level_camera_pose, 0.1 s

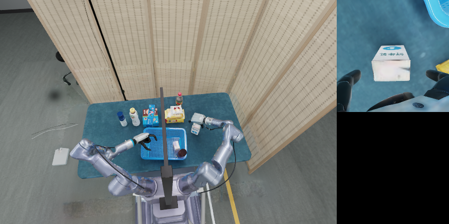R 219 1202 690, 4 100 4, -88 2 48, 96, tips 6 71 139, 1 154 141, -14 79 95, -27 82 77, -43 81 68. L -120 1129 484, 80 43 -41, 48 -5 88, 74, tips 8 80 132, 23 142 144, 25 77 89, 38 78 75, 54 78 64. Camera 1331, -1 83 56, 100 1 0
R555800423504600504412502548096t500500500i500500500m500500500r500500500l500500500 L470782371580543459548495588074t500500500i500500500m500500500r500500500l500500500

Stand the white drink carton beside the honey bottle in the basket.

R556806423505600504411503546102t500501500 L470782371580543459548495588080i500499500
